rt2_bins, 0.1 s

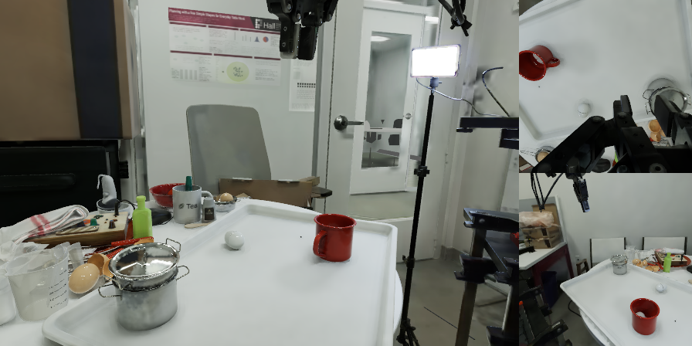R 459 104 396, 11 -13 -99, 35 93 -8, 30. Camera 345 485 323, 38 -90 -20, -92 -39 1

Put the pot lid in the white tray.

0 132 129 122 129 128 125 168
